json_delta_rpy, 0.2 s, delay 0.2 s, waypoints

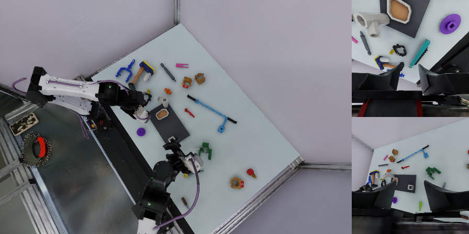R 277 -143 255, 89 21 -40, 7 -94 -35, 85. L 216 193 123, 29 -8 -95, -92 -28 -25, 52. Camera 217 -169 955, 15 21 -97, 81 -59 0

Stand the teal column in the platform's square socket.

{"left": {"position": {"x": -14.8, "y": 47.7, "z": -20.0}, "rotation": {"roll": 18.9, "pitch": 16.8, "yaw": -16.2}, "grip": 0.61}}
